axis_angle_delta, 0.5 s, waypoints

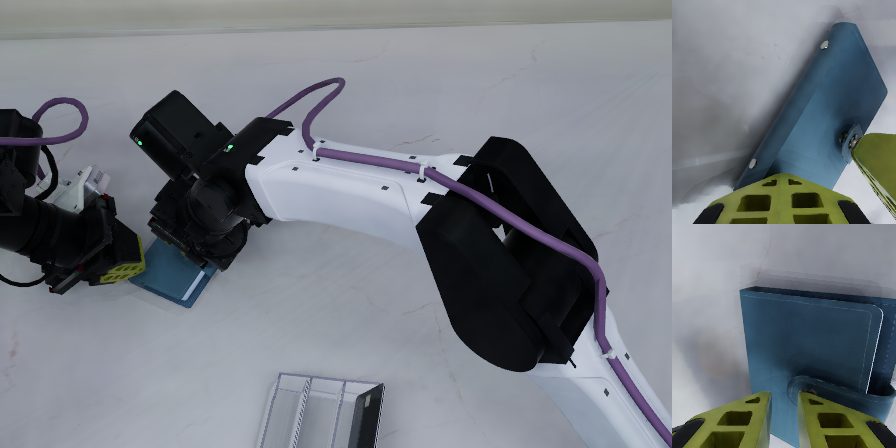R 358 160 38, 27 43 -86, -41 -76 -51, 15. L 338 210 26, 16 -59 -79, 19 -77 61, 0. Camera -98 -5 710, 58 -2 -82, -3 -100 0

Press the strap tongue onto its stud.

right position: -0.4 -1.1 1.5; rotation: -0.39 -0.62 0.68 1.5; gripper: 1.4
left position: -0.8 -0.3 -0.3; rotation: -0.27 0.92 -0.28 1.8
